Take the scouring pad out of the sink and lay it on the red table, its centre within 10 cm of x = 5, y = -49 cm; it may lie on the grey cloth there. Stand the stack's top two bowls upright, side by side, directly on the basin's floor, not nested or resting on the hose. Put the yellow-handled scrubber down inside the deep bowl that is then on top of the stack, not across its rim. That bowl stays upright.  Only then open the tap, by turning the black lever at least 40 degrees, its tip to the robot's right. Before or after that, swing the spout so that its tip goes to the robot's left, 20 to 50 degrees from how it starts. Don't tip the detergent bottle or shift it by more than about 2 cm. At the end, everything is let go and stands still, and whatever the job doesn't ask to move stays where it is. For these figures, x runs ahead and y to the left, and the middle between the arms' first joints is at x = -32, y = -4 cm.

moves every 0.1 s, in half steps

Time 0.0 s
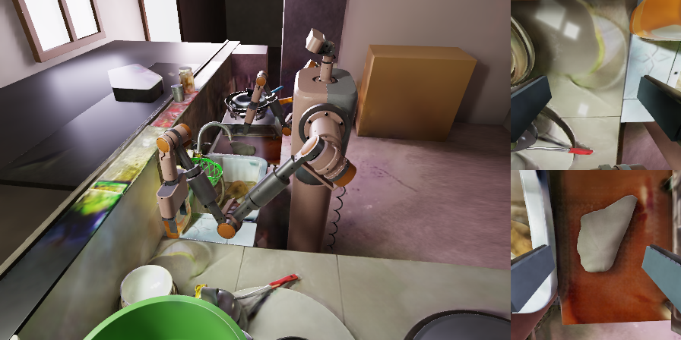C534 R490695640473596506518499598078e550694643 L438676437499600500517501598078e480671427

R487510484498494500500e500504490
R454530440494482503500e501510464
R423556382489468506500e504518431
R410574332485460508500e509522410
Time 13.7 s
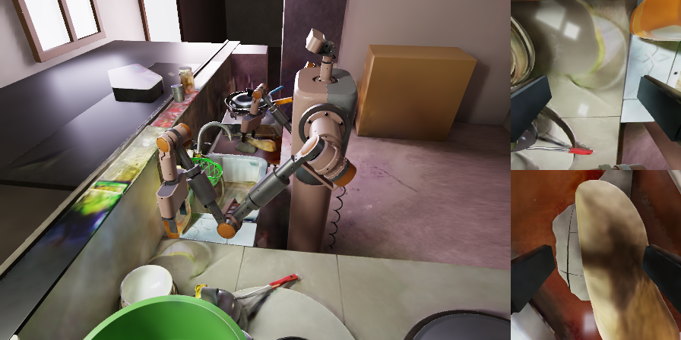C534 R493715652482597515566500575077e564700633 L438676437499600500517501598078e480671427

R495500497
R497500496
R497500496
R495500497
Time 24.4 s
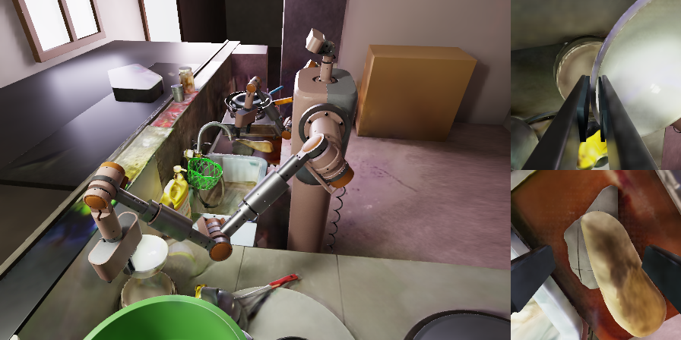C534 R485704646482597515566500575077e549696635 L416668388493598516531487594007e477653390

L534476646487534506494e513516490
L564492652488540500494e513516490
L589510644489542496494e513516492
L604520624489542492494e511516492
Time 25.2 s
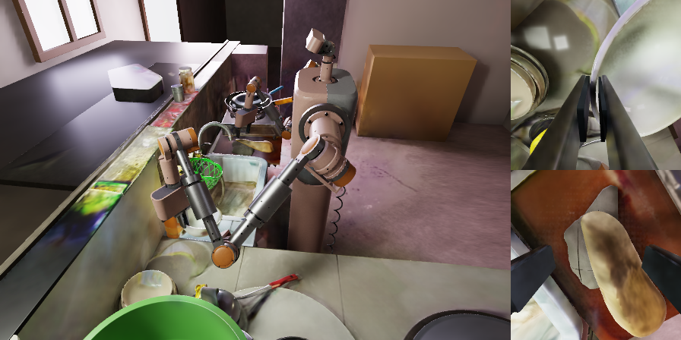C534 R485704646482597515566500575077e549696635 L445671429504600504567494574007e481657388

L505502503
hold
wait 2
L503512518e500510510
L514542569500496498494e501534544
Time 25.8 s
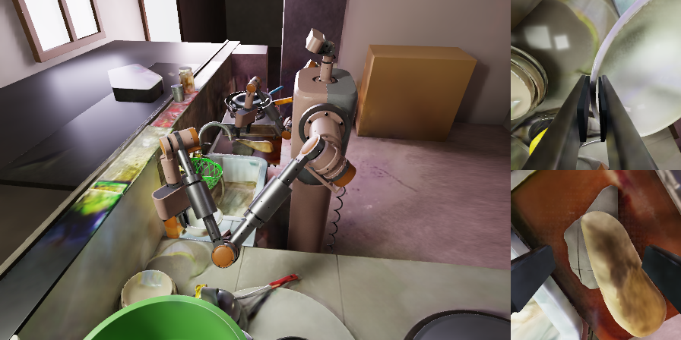C534 R485704646482597515566500575077e549696635 L446673432504600503566495575007e481660391

L535578638501494496494e504564590
L565598702506498497494e514586631
L600594744512498500494e530594659
L629568762520498501494e547588675
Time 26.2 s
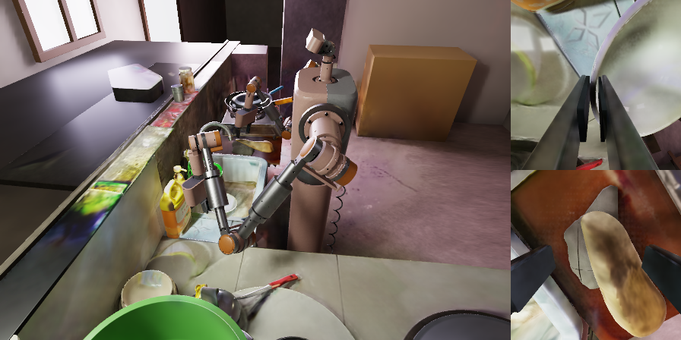C534 R485704646482597515566500575077e549696635 L460691473505600509561490579007e485674416

L646532757529498502494e559572675
L646498727533496501494e565550658
L624476675530496499494e558530627
L581474607520500499494e539514581
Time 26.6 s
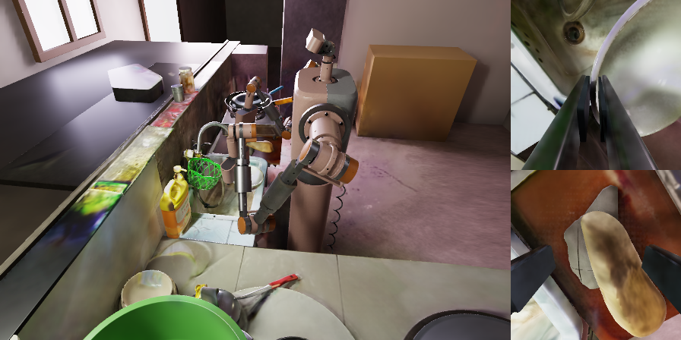C534 R485704646482597515566500575077e549696635 L486691513504596528558475578007e495684443

L535486543508502499494e516504536
L508496511
hold
hold
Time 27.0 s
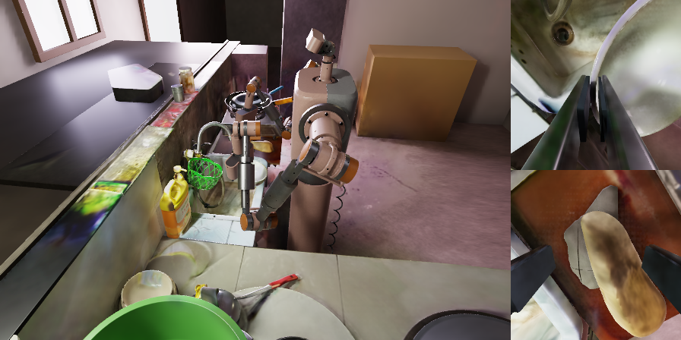C534 R485704646482597515566500575077e549696635 L489690516504596529559474577007e497685447

hold
L500504510502496500494e502502500
L495518533503488495494e505502503
L492538564505480491494e509504507
L485560589504472489494e511506508
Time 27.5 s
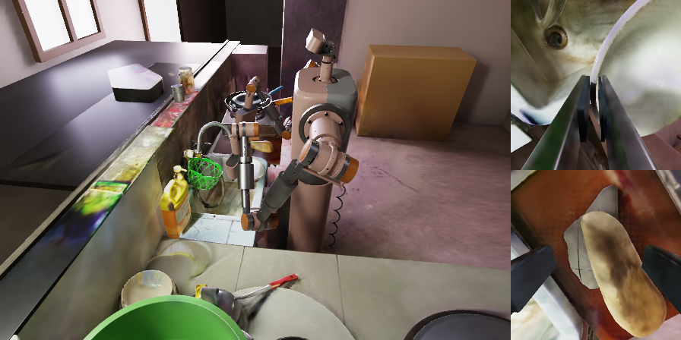C534 R485704646482597515566500575077e549696635 L487695526504594533548469582007e498685448

L481580604506466489494e514508512
L476598609507464491494e518508511
L474612605505464495494e518508513
L472620597506466497494e518508513
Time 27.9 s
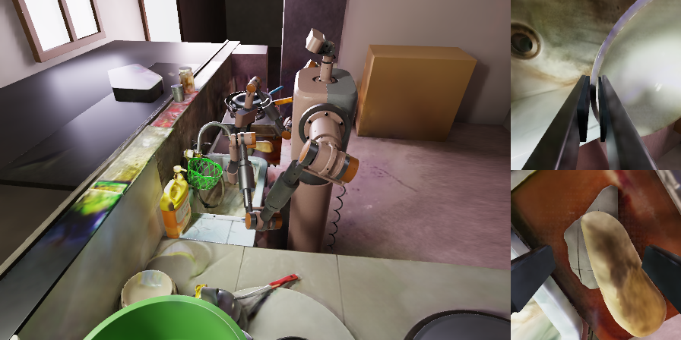C534 R485704646482597515566500575077e549696635 L481715548500592539523462590007e501687450

L474620583506470499494e518508513
L478612568506474501494e516506512
L483596551505480503495e514506510
L489576534503486504495e511504508
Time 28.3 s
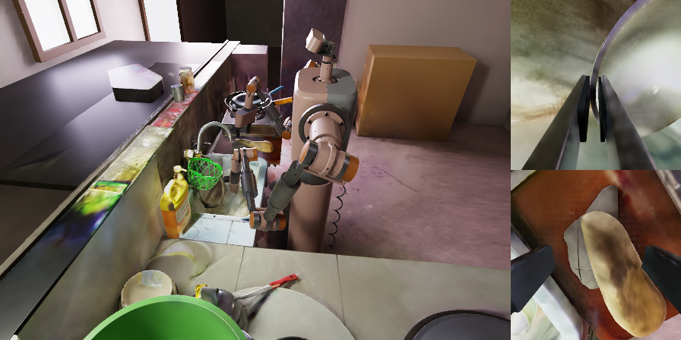C534 R485704646482597515566500575077e549696635 L477736560492591542507459591007e504688452

L493546519502492502495e507502507
L497518509e503500504
hold
hold
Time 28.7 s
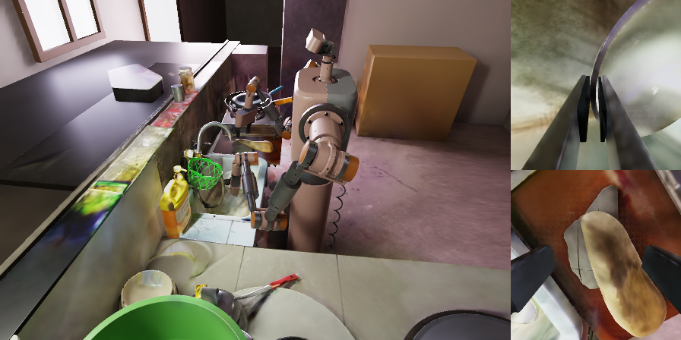C534 R485704646482597515566500575077e549696635 L477741562491590542505458591007e506689453

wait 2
L500512500
L500522500
L502530498e536516511
L502528498e543518516
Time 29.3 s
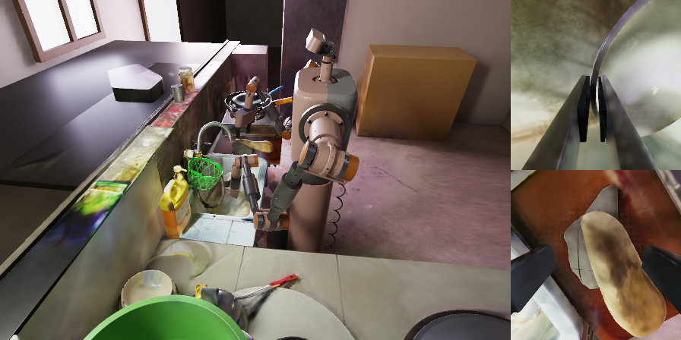C534 R485704646482597515566500575077e549696635 L476745562491590542505458591007e508690453

L502522500
L502520502
L500512500498500500520
L500504500498500500520e511504508
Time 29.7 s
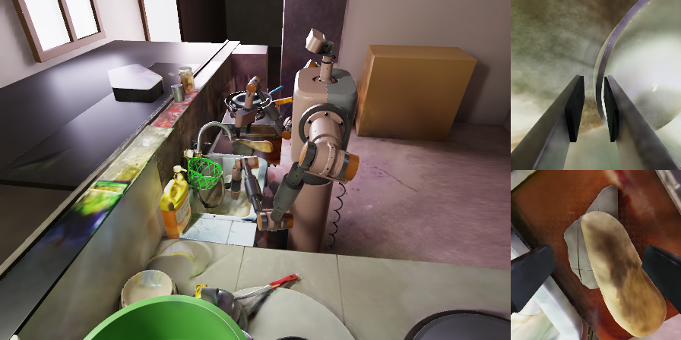C534 R485704646482597515566500575077e549696635 L476747563490590543505457590021e512691454

L500500500500500500509e511504506
hold
L502502498
L502502498
L501490494500500500508
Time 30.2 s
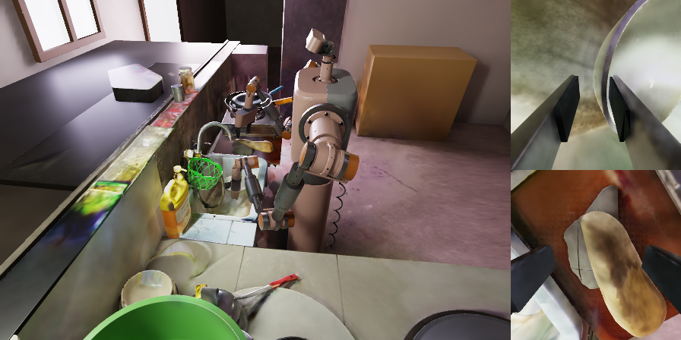C534 R485704646482597515566500575077e549696635 L476746563490590543505457590029e513692455

L502480488500500500508
L502474488
L502478490
L503476491e513504504
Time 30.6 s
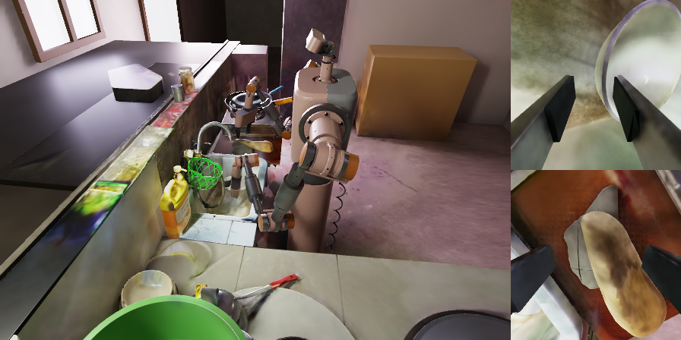C534 R485704646482597515566500575077e549696635 L476742560490590542505458591033e513692453

L501472494e511502508
L502470498
L502470498
L502484498
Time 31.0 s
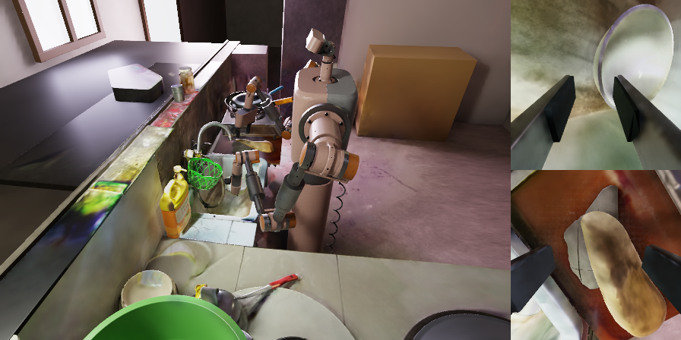C534 R485704646482597515566500575077e549696635 L477737559490590542505458591033e514692454

L500494500
hold
hold
L503492493500504498500e491498497
L513472478498514498500e475494482
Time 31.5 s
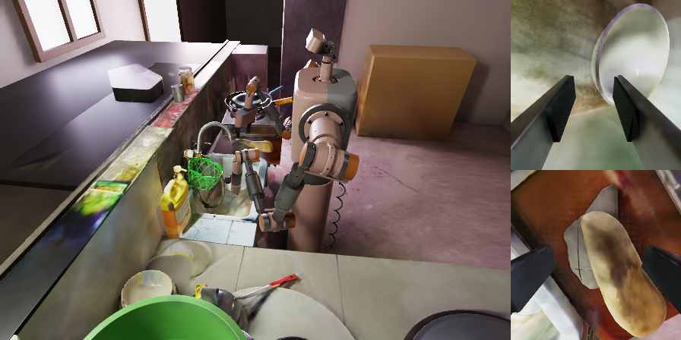C534 R485704646482597515566500575077e549696635 L478735558492590543507458590033e512692453

L526446456498526498500e454488461
L544428433497538496500e439482443
L557418410493548497500e431476432
L565420393492554499500e431470430
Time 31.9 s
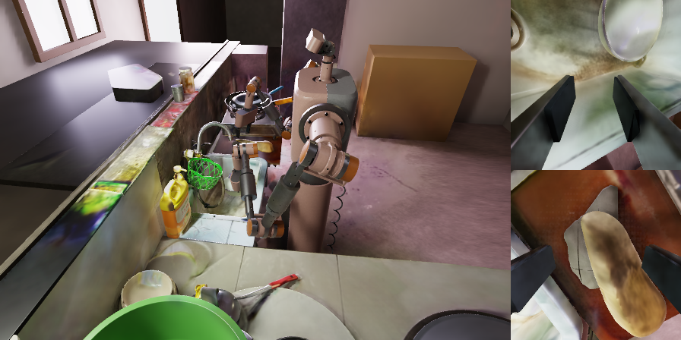C534 R485704646482597515566500575077e549696635 L488721543507592539532461586033e501688442

L564428389492552501500e437468433
L554444401492542501500e451470443
L534466434494528501500e468480464
L514486472498512502500e486490486
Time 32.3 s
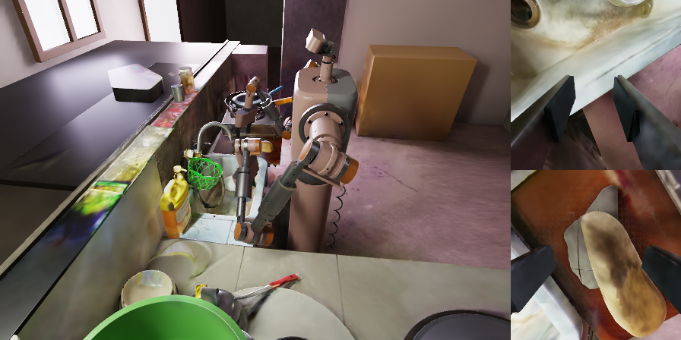C534 R485704646482597515566500575077e549696635 L498711527515593532553465577033e492683433

L503498493
hold
hold
hold
L485502484496500499500e492494489
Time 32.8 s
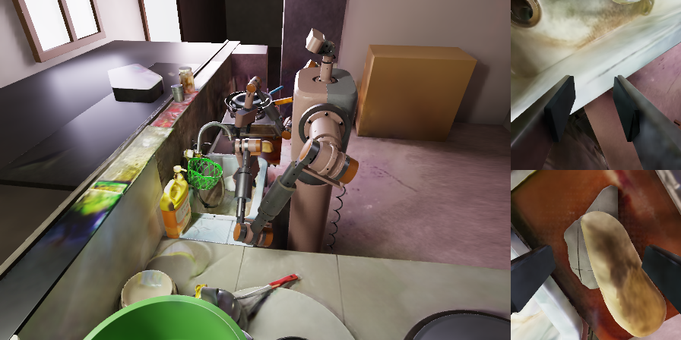C534 R485704646482597515566500575077e549696635 L498711526516594532554465576033e491682430

L448504437490502500500e475478453
L403498379486502500500e455456404
L364482326484500500500e445432363
L350450296484498502500e447406340
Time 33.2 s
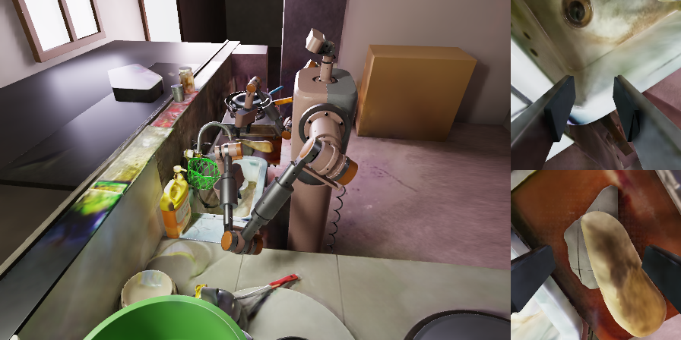C534 R485704646482597515566500575077e549696635 L478709500517596522557472578033e484672411

L352414288488496504500e461386334
L372388297495498507500e478378342
L400378321499498508500e497382361
L435390362499498508500e508402394
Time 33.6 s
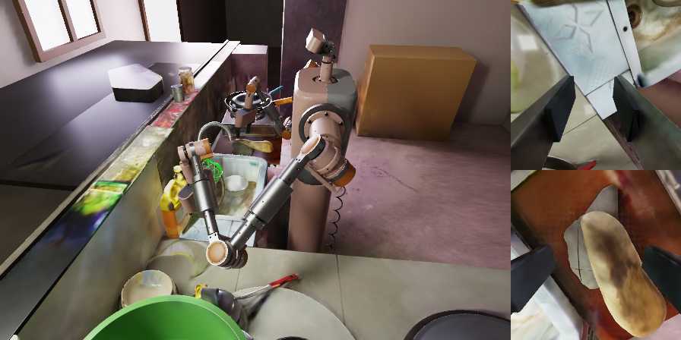C534 R485704646482597515566500575077e549696635 L455688462513597519558477578034e479651383

L465426416501498506500e510438436
L487470466e506476473
L497494492
hold
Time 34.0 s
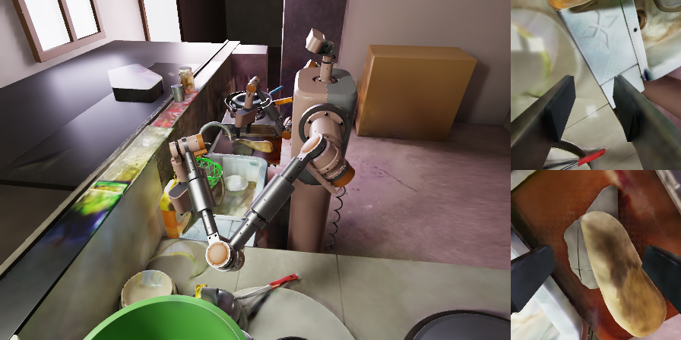C534 R485704646482597515566500575077e549696635 L452681454511598519558478579034e481644376

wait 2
L488502490500498500500e503500495
L460506464500492500500e510496484
L424510425498484500500e518492473
L397514380498478500500e527488462
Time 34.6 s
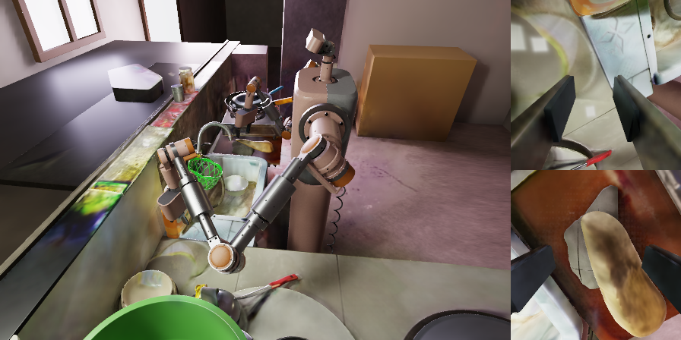C534 R485704646482597515566500575077e549696635 L442682444509598520554478581034e483643372

L387514341500472502500e535486452
L392514306500468502500e541482447
L410510283500468500500e543478447
L435506275500468500500e541476451
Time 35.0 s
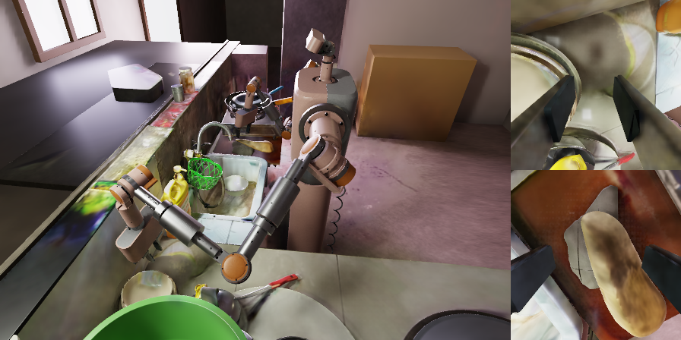C534 R485704646482597515566500575077e549696635 L422685405504598522538478590034e490640363

L461502285500470502500e540476456
L484500312502476502500e535478462
L498498355502482502500e528482473
L503498411500486502500e518490483
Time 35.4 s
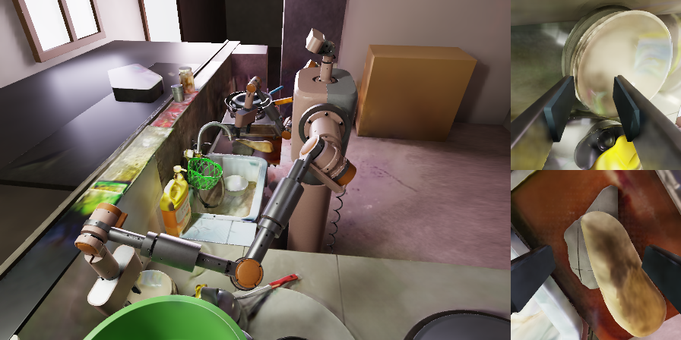C534 R485704646482597515566500575077e549696635 L418685371500597523525478594034e497636356

L501500464500494500500e507496493
L501500492
hold
hold
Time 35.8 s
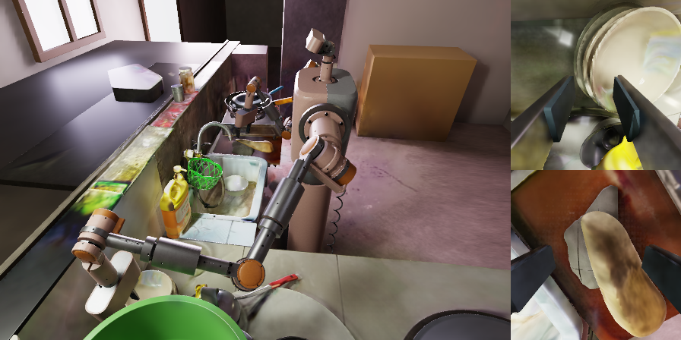C534 R485704646482597515566500575077e549696635 L419685368500597523523478595034e497636355

hold
L498512502
L499524506
L499530506
L499530506
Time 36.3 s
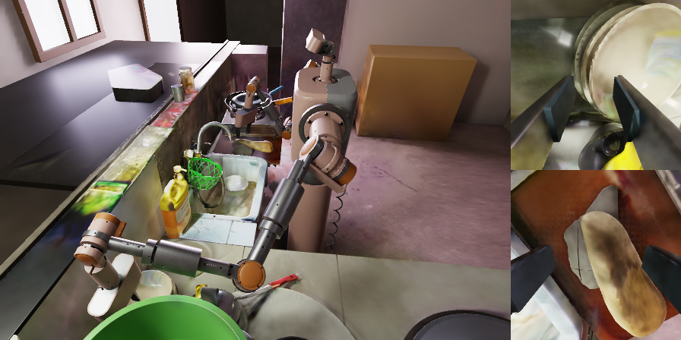C534 R485704646482597515566500575077e549696635 L418689369499597523523478595034e498637355

L499524504500500502500
L501524504
L502526502
L500518502
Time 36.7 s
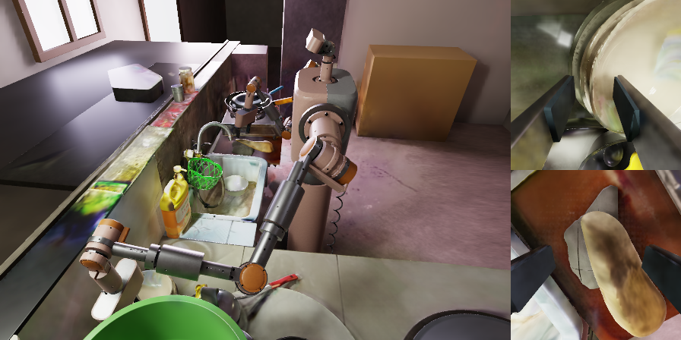C534 R485704646482597515566500575077e549696635 L418694370499597523524478595034e499639356

L500506500500500500466
L500500500500500500466
L500500500500500500486
hold
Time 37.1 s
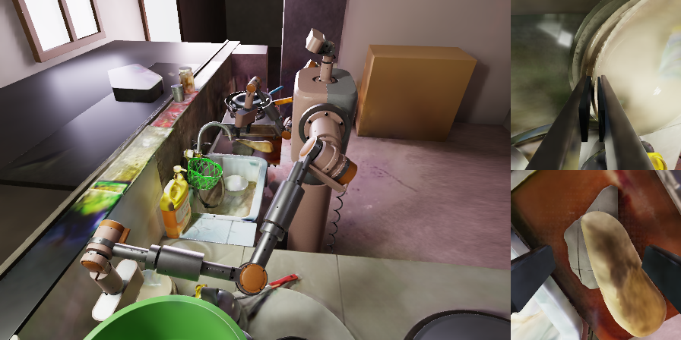C534 R485704646482597515566500575077e549696635 L418695370499597523524478595005e499640356

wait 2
L500488500
L500476500
L500470500
L498468500
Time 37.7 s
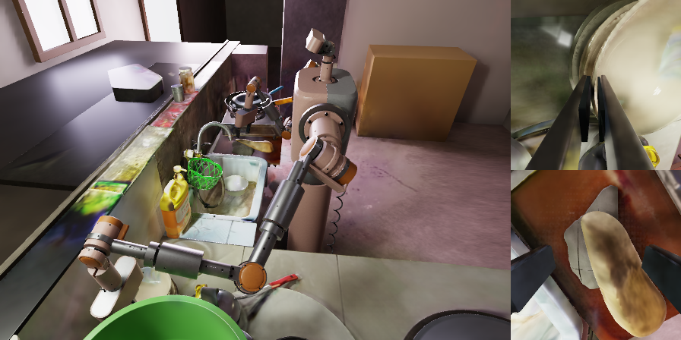C534 R485704646482597515566500575077e549696635 L418691370499597523524478595005e498638356

L500480500
L500480500
L500474500
L498468500
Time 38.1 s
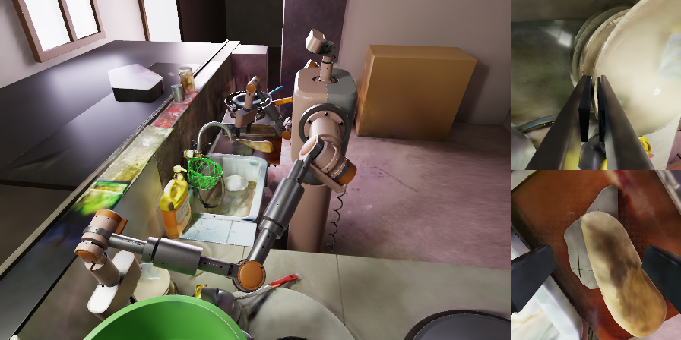C534 R485704646482597515566500575077e549696635 L418686370499597523524478595005e498636355

L500468500
L500480502
L498492502
L500498500
